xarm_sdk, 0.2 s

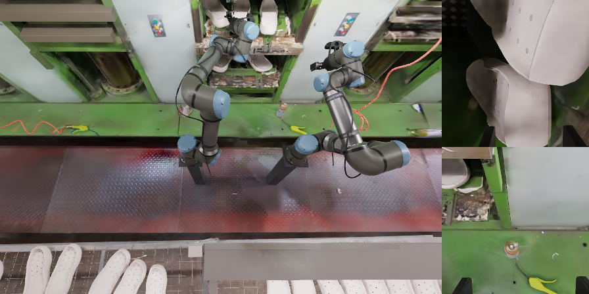R 378 -413 719, 47 1 -88, 2 -100 0, 87. L 674 119 788, 81 37 -46, -42 -19 -89, 62. Camera -500 153 1663, 38 0 -92, 0 -100 0
right.set_servo_cartesian([378.0, -413.2, 718.9, -179.7, -28.2, 1.2])
right.set_gripper_position(846)
left.set_servo_cartesian([673.7, 119.4, 788.2, -117.3, 0.2, -65.8])
left.set_gripper_position(599)

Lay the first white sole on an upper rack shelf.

left.set_servo_cartesian([682.9, 122.7, 782.8, -117.4, 0.3, -65.9])
left.set_gripper_position(606)
